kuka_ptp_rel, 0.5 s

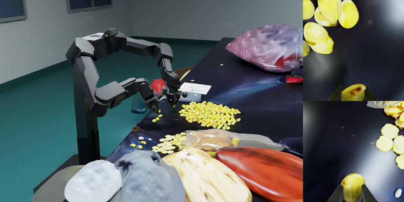R joints -51 37 76 -117 -53 -50 71, 408 -108 130, 38 18 -90, 44 -90 0, 16. L joints 68 -39 -98 99 86 40 -63, 418 187 59, 2 -2 -100, -36 -93 1, 20. Camera 951 -1663 790, -32 88 -34, 94 35 0

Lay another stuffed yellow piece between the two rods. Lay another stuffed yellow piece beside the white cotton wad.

R: PTP_REL {A1 4.44, A2 11.48, A3 -2.75, A4 -3.89, A5 -4.69, A6 6.63, A7 -6.65}
R: GRIP(11.0)
L: PTP_REL {A1 -0.88, A2 -0.24, A3 -1.79, A4 5.81, A5 -3.29, A6 1.37, A7 2.38}
L: GRIP(15.2)
